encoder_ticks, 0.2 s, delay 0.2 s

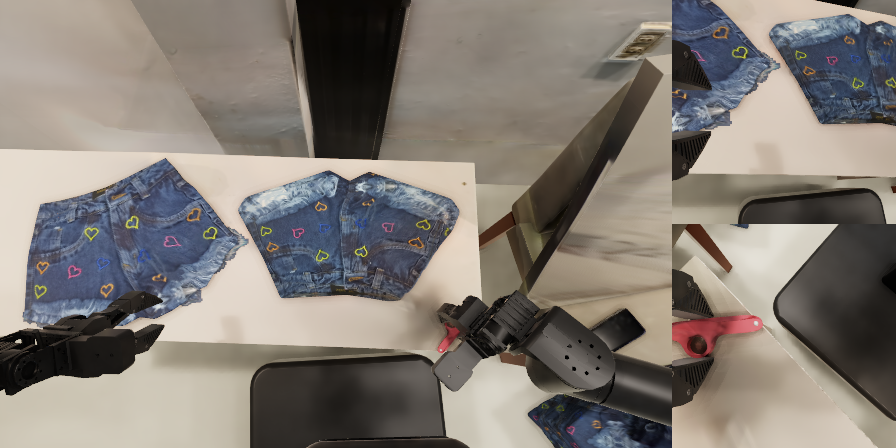R joints -15 -77 53 -147 34 27 81, 229 -220 12, 0 0 -100, 74 68 0, 37. L joints -6 154 -49 -139 39 -22 -9, 263 341 172, 33 -27 -91, -94 0 -34, 39. Camera 215 27 913, 26 -1 -97, -4 -100 0
1881,1175,2647,370,2438,2359,2970,37,1982,3802,1487,463,2490,1800,1951,39

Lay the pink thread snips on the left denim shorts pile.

1861,1190,2637,340,2456,2393,3027,0,1982,3802,1487,463,2490,1800,1951,40
